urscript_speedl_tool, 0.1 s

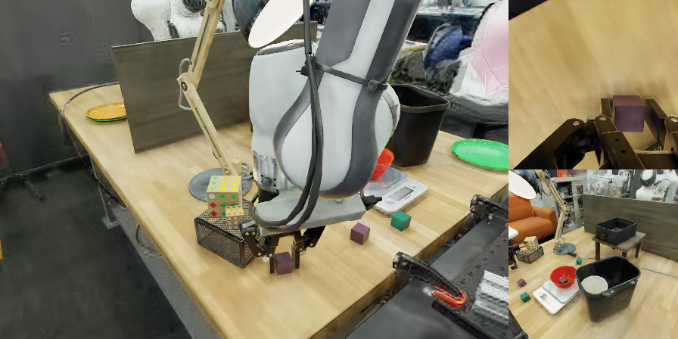R 39 415 418, 2 100 0, -98 2 -20, 37. Camera 433, -1 49 87, 100 2 0

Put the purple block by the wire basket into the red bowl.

speedl(in_tool([0.002, -0.003, -0.003, 0.00, 0.00, 0.00]), a=5)
rq_move(255)
